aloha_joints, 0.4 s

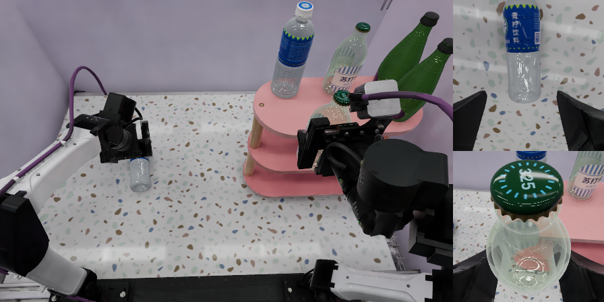R joints 65 53 93 -56 59 13, 199 -214 463, 98 9 -15, 9 -100 1, 59. L joints -17 94 76 -45 -13 -23, 362 219 138, 48 9 -87, 16 -99 -1, 86. Camera -84 -36 838, 55 -3 -84, -4 -100 2
[-0.302, 1.648, 1.319, -0.783, -0.229, -0.408, 1.00, 1.129, 0.922, 1.623, -0.980, 1.023, 0.233, 0.68]

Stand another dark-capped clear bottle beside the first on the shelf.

[-0.300, 1.680, 1.184, -0.527, -0.226, -0.407, 1.00, 0.719, 0.909, 1.622, -0.866, 0.435, 0.049, 0.20]
